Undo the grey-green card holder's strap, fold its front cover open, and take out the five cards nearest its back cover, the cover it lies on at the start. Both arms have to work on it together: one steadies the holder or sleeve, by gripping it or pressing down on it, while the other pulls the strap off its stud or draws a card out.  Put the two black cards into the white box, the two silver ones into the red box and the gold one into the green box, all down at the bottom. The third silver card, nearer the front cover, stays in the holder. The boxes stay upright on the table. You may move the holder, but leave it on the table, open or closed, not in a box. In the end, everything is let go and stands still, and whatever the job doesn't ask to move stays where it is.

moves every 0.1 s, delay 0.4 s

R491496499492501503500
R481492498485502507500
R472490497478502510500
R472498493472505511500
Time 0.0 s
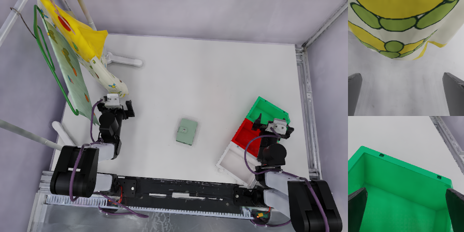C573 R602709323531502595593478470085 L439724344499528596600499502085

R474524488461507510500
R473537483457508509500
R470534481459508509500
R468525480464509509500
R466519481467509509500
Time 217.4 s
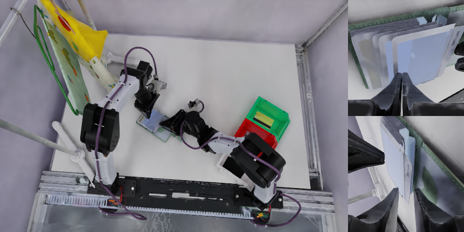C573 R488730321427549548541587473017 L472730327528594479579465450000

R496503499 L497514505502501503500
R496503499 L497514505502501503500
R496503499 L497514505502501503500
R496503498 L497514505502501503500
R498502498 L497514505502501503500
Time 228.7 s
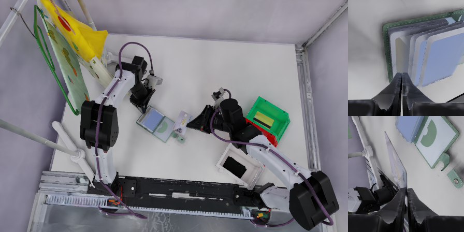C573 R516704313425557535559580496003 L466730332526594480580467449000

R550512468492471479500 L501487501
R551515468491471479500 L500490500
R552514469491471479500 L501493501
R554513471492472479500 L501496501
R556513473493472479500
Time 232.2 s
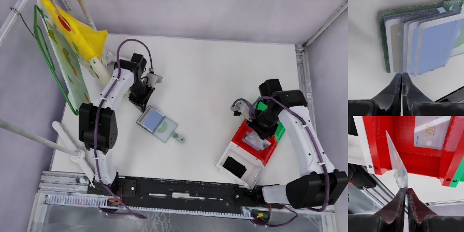C573 R583703299491599486553517583003 L466725333526595481580468448000

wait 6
R500516503500500500490
R500531504
R500530504
R500532507
R499530511504500500499
R499532509503500500499
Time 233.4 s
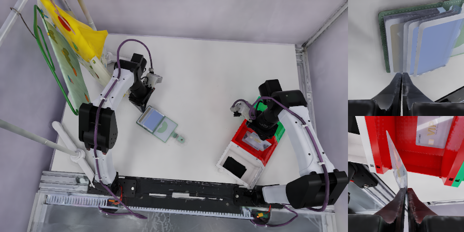C573 R583704298491598484553518583002 L466725333526595481580468448000

R499525508
R499521509
R499519508
R499519506
R500517505
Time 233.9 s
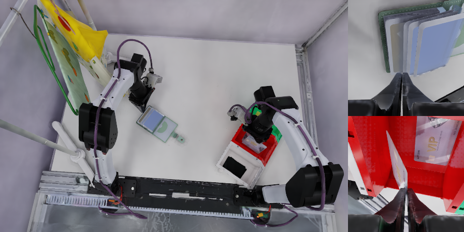C573 R583715297491598483553519583002 L466725333526595481580468448000

R500514505
R500513504
R500513503
R500514502
R500512502
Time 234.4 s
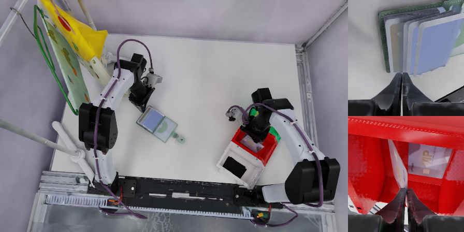C573 R583721299491598484553518583002 L466725333526595481580468448000

R500509502
R500506502
R500505502500500500514
R500505502500500500512
R500505501500500500510
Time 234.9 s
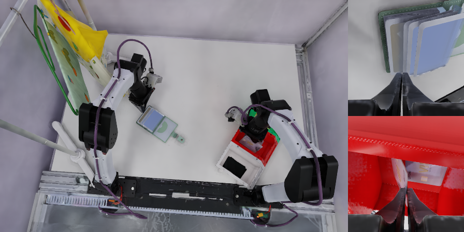C573 R583724299491598485553518583002 L466725333526595481580468448000

R500503500
hold
hold
hold
hold
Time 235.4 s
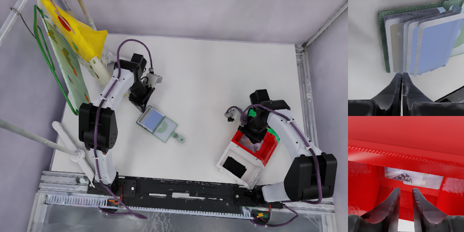C573 R583726300491598485553517583014 L466725333526595481580468448000

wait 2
R500488500 L497490502500499500522
R501477500 L493479503500500500522
R500458500 L491468504500500500540
R500443501 L489459507501500500525
R505441507501500500512 L490467507501500500518
R510446508500500500512 L491479502
R512456508498500500509 L493489498
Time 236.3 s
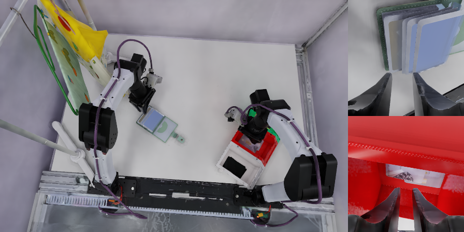C573 R583724300491598484553518583014 L466723332525595480580468449024

R513472508496500500521 L495493499
R512486508495499500520 L495493502
R511493508495498500514 L496494503
R509493508497498500500 L496494504
R507492508 L497496504
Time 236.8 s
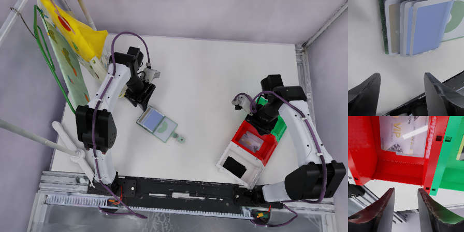C573 R586706307490599490554514583028 L465716333526595480580468450045

R505492507 L498498502
R505493506
R505494507
R505494507
R504494506
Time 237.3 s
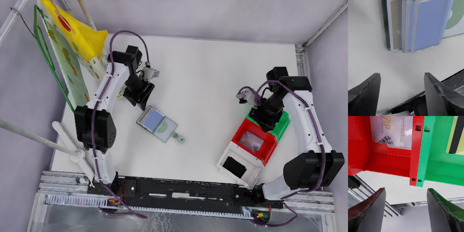C573 R589704311490598485554517583045 L463714334525595481580468449045

R503494503
R501494500
R500494499
R500495499
R500495500
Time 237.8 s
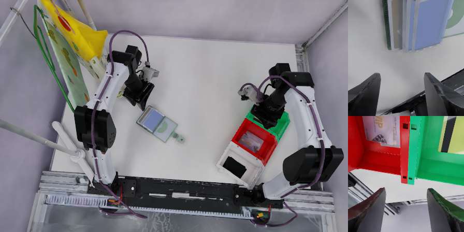C573 R591704314490598485553518583045 L463714334525595481580468449045

R500496500
R500497500
hold
hold
hold
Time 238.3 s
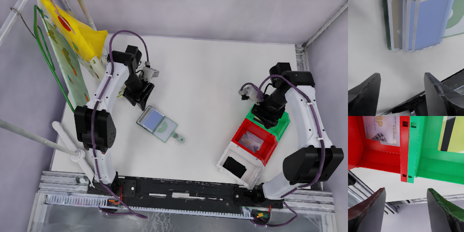C573 R591703314491598485553518583045 L463714334525595481580468449045

hold
hold
hold
hold
hold
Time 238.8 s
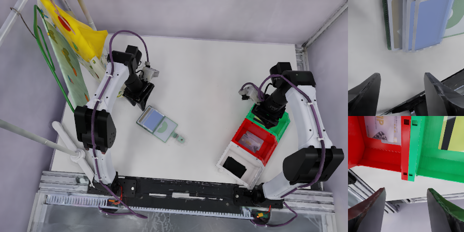C573 R591702314491598485553518583045 L463714334525595481580468449045

hold
hold
hold
hold
hold
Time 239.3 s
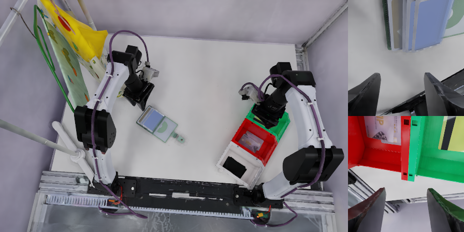C573 R591702314491598485553518583045 L463714334525595481580468449045

hold
hold
hold
hold
hold
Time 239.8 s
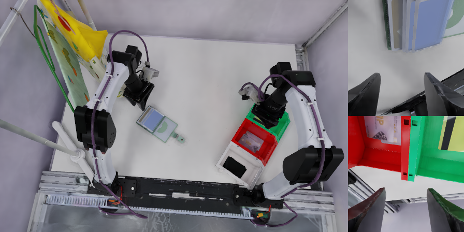C573 R591702314491598485553518583045 L463714334525595481580468449045

done
